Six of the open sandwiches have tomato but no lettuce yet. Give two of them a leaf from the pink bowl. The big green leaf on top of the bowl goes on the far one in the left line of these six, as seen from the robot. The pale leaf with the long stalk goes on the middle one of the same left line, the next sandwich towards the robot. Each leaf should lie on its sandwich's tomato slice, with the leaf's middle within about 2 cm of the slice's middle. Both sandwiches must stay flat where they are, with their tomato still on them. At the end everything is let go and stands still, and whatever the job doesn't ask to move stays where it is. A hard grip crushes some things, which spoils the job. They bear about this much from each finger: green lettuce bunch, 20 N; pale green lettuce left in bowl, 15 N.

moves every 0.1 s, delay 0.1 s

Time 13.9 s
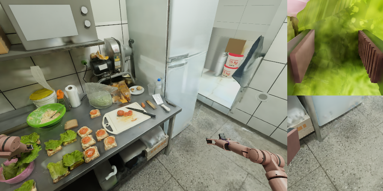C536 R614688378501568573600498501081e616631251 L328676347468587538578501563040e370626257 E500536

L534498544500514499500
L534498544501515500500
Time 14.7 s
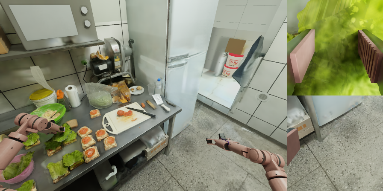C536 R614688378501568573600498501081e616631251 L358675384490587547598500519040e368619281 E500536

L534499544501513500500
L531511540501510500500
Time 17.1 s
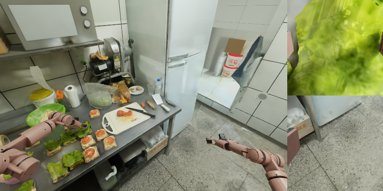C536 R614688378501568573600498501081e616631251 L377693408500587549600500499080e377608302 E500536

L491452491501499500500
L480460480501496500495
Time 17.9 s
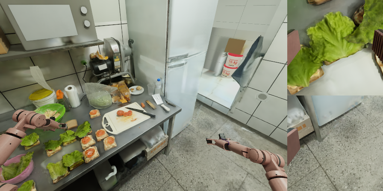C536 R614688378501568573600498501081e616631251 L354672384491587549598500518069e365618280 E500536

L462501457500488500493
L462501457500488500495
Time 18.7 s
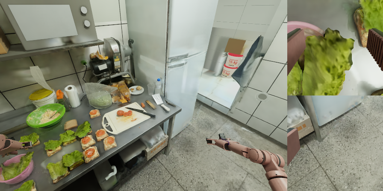C536 R614688378501568573600498501081e616631252 L321672346476587543587500549062e360622252 E500536

L463507458500497501500
L475519470
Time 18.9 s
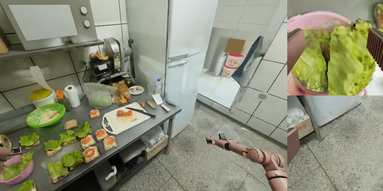C536 R614688378501568573600498501081e616631252 L313673337474587543586500552062e359621245 E500536

L486529483
L495526492
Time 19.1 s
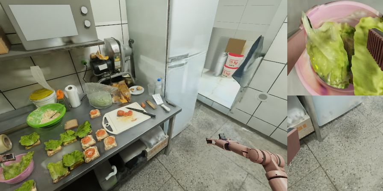C536 R614688378501568573600498501081e616631252 L308678332473587542585501553062e359621240 E500536

L499519497
L500510499
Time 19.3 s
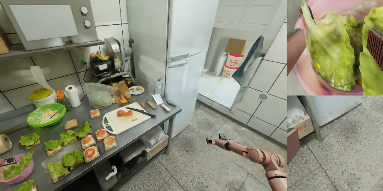C536 R614688378501568573600498501081e616631252 L307683331474587542585500553062e360621239 E500536

L501502499
L500500500
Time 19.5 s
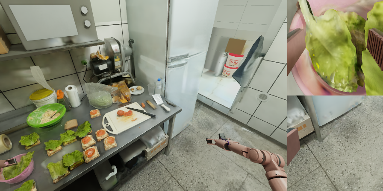C536 R614688378501568573600498501081e616631252 L307685331474587542585500553062e360622239 E500536

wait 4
L500501500
L500502500
L500502500
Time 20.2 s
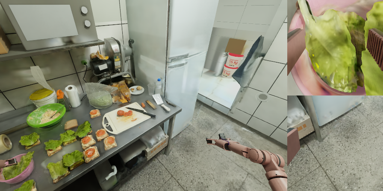C536 R614688378501568573600498501081e616631252 L307685331474587542585500553062e360622239 E500536

L500503500
L500503500
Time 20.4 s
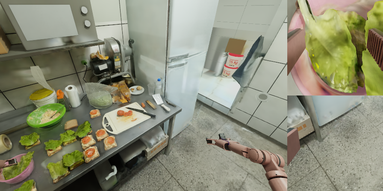C536 R614688378501568573600498501081e616631252 L307685331474587542585500553062e361622239 E500536

L500503500500500499500
L500503500
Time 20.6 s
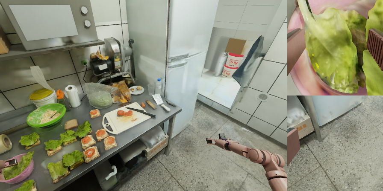C536 R614688378501568573600498501081e616631252 L307686330474587542585500553062e361622239 E500536

L499502499
L498502499
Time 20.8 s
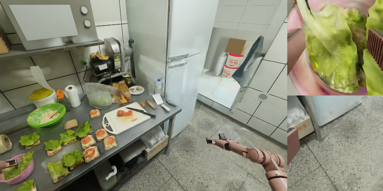C536 R614688378501568573600498501081e616631252 L307687330474587542585500553062e361622239 E500536

L498502499
hold
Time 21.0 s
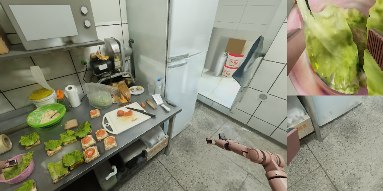C536 R614688378501568573600498501081e616631252 L307687330474587542585499553062e360622239 E500536

L499501499
L498502499
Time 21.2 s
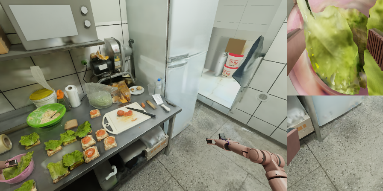C536 R614688378501568573600498501081e616631252 L307687330475587542585499553062e360622239 E500536

L498502499
L499501499
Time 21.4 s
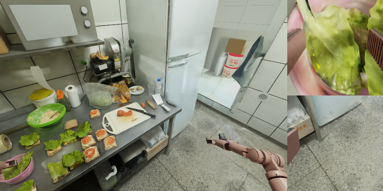C536 R614688378501568573600498501081e616631252 L306688330475587542585499553062e360622239 E500536

L500502499
L500503499
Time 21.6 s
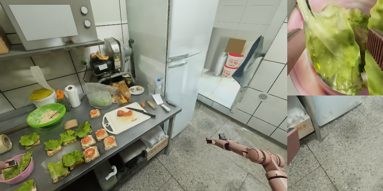C536 R614688378501568573600498501081e616631252 L306688330474587542585499553062e360622239 E500536

L500500500
L500500500
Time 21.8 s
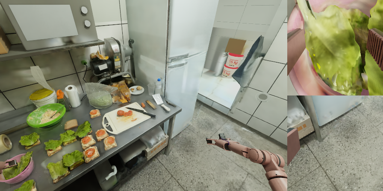C536 R614688378501568573600498501081e616631252 L306688330474587542585499553062e360622239 E500536

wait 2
L500500500500500500495
L500500500500500500495
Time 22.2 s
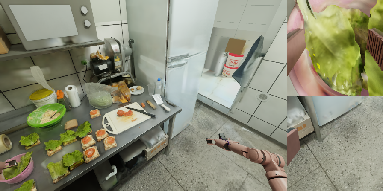C536 R614688378501568573600498501081e616631252 L306688330474587542585499553061e360622239 E500536

L500500500500500500495
L500500500500500500495
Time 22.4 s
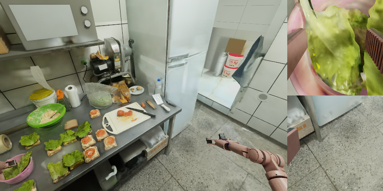C536 R614688378501568573600498501081e616631252 L306688330474587543585499553058e360622239 E500536

L500500500500500500495
L500500500500500500495
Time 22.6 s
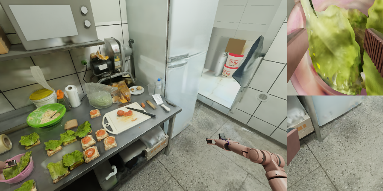C536 R614688378501568573600498501081e616631252 L306688331474587543585499553056e360622239 E500536

L500500500500500500495
L500500500500500500495
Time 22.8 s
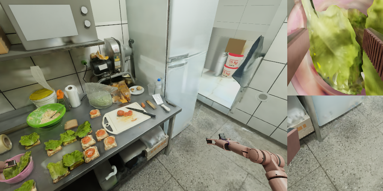C536 R614688378501568573600498501081e616631252 L306688331474587543585499553054e360622239 E500536

L500500500500500500495
L500500500500500500495
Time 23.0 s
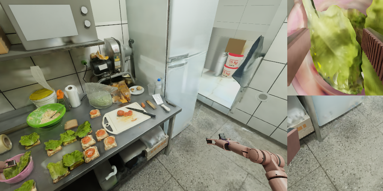C536 R614688378501568573600498501081e616631252 L306688331474587543585499553052e360622239 E500536

L500500500500500500495
L500494499500500500495
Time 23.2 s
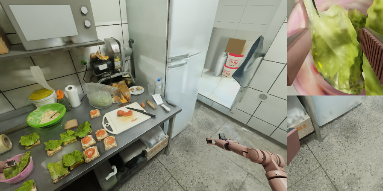C536 R614688378501568573600498501081e616631252 L306688331474587543585499553050e360622239 E500536

L500488500500500500495
L500479501500500500495
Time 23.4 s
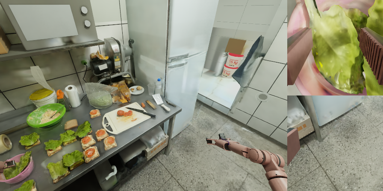C536 R614688378501568573600498501081e616631252 L306687330474587542585499553048e360621238 E500536

L500472500500500500495
L499472500500500500495
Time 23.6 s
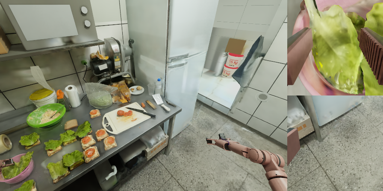C536 R614688378501568573600498501081e616631252 L306682330475587542585499553048e358621239 E500536

L499474501500500500508
L499486501
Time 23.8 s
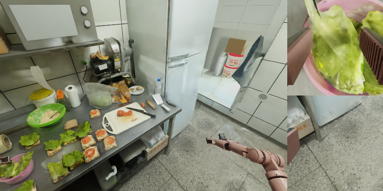C536 R614688378501568573600498501081e616631252 L306676330475587542585499553048e356620239 E500536

L499497501
hold
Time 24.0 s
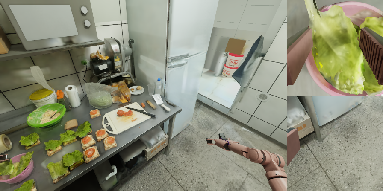C536 R614688378501568573600498501081e616631252 L306673330474587542585500553048e355619239 E500536

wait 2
L510499506
L520499512
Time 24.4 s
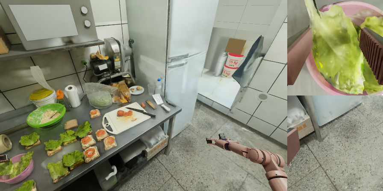C536 R614688378501568573600498501081e616631252 L306673330474587542585500553048e356619240 E500536

L531499521501503500500
L539499526500506500500
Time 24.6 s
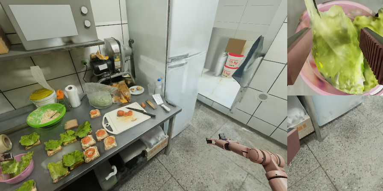C536 R614688378501568573600498501081e616631252 L311673333474587542585500552048e357621242 E500536

L544500529500508500500
L545499530501509500500
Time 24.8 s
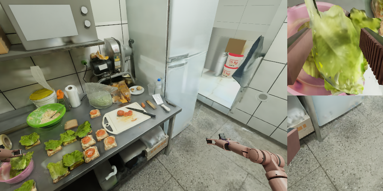C536 R614688378501568573600498501081e616631252 L320673339476587543588500548048e360622245 E500536

L547499530500510500500
L546499530500511500500
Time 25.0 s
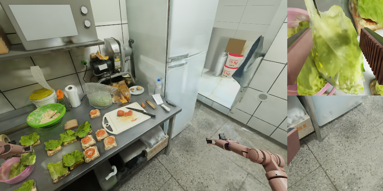C536 R614688378501568573600498501081e616631251 L330673346479587545591500541048e362624249 E500536

L546499530500512500500
L546499530500513500500
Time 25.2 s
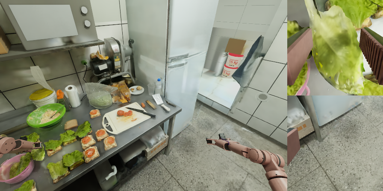C536 R614688378501568573600498501081e616631252 L340673352483587546594500533048e363624254 E500536

L546498531501513500500
L545498530500512500500
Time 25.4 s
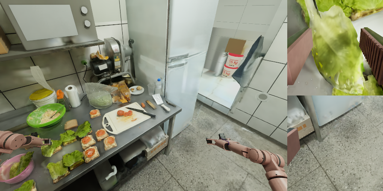C536 R614688378501568573600498501081e616631252 L350673359488587548597500524048e365625259 E500536

L546499529500511500500
L546498530501511500500
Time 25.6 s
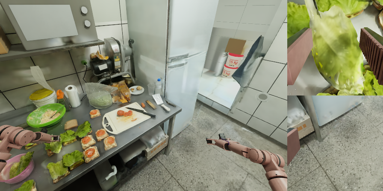C536 R614688378501568573600498501081e616631251 L360673365492587549599500515048e366624264 E500536

L546499529500510500500
L545499530500508500500
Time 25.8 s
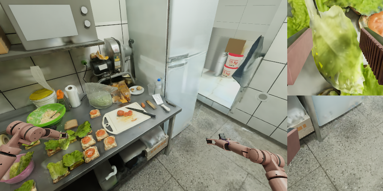C536 R614688378501568573600498501081e616631251 L370673371496587549600500507048e369624270 E500536

L544507530500505500500
L542516528500503500500
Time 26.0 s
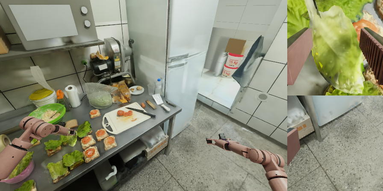C536 R614688378501568573600498501081e616631251 L380674378498587549600501502048e373623276 E500536

L530528519
L517537510
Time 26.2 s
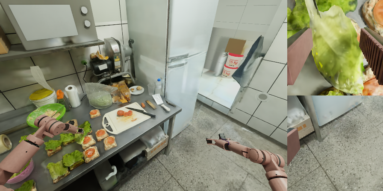C536 R614688378501568573600498501081e616631251 L388678384500587550600501500048e377623280 E500536

L508532503
L502523500
